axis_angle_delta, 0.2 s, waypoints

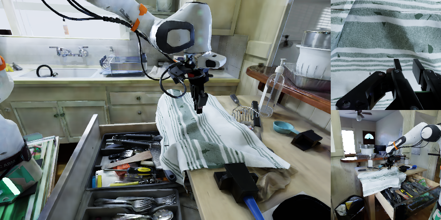R 644 -142 94, 15 -3 -99, 30 95 1, 25. Camera 271 -583 370, 41 79 -45, 89 -44 4

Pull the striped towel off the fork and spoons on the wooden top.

position: 8.9 -1.0 -2.8; rotation: -0.35 0.50 -0.79 1.9; gripper: 2.5
